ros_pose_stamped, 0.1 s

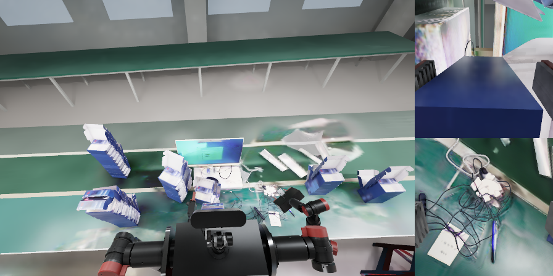R 316 -411 325, 59 -1 -81, 46 -81 35, 70. L 422 137 105, 99 -13 -4, 4 0 100, 58. Camera -94 25 1356, 66 0 -75, -3 -100 -3
right_pose: {position: {x: 0.3156, y: -0.4107, z: 0.3251}, orientation: {x: 0.907, y: 0.287, z: 0.292, w: 0.101}}
right_gripper: {position: 0.0700}
left_pose: {position: {x: 0.4217, y: 0.1374, z: 0.1054}, orientation: {x: 0.539, y: 0.477, z: 0.457, w: 0.522}}
left_gripper: {position: 0.0579}

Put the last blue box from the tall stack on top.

right_pose: {position: {x: 0.3157, y: -0.4107, z: 0.3251}, orientation: {x: 0.907, y: 0.287, z: 0.292, w: 0.100}}
left_pose: {position: {x: 0.4219, y: 0.1372, z: 0.1059}, orientation: {x: 0.540, y: 0.475, z: 0.455, w: 0.525}}
left_gripper: {position: 0.0700}
